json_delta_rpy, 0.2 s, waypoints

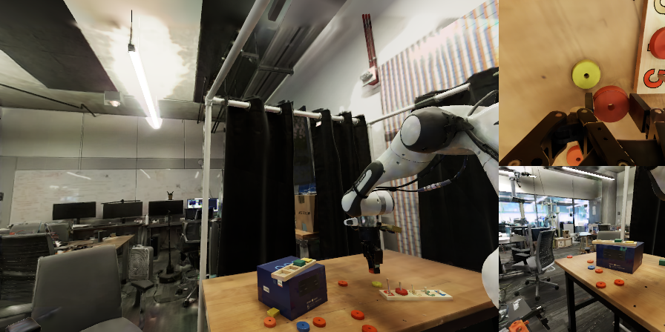R 548 -292 73, -3 0 -100, -87 50 3, 36. Camera -57 508 389, 90 -40 15, -40 -92 -5

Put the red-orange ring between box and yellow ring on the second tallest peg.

{"arm": {"position": {"x": -47.7, "y": -2.3, "z": 18.1}, "rotation": {"roll": 0.5, "pitch": -1.7, "yaw": 0.5}, "grip": 0.01}}
